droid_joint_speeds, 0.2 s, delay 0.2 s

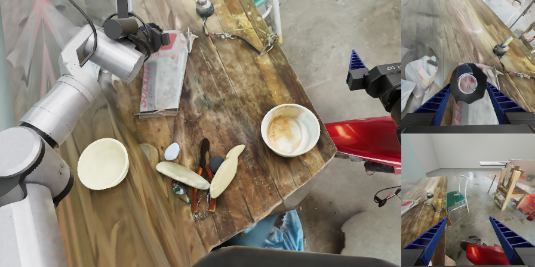R joints -25 -15 -9 -128 -16 71 -87, 542 -230 191, 96 12 -27, 13 -99 1, 103. L joints -83 53 -75 -51 68 39 50, 695 308 84, 74 6 -67, 10 -99 3, 80. Camera 144 -2 714, 38 20 -90, 8 -98 -18

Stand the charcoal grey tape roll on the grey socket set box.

[0.00, 0.00, 0.00, 0.00, 0.00, 0.00, 0.00, 0.00, 0.04, -0.08, 0.00, 0.13, 0.02, -0.07, 0.06, 0.62]
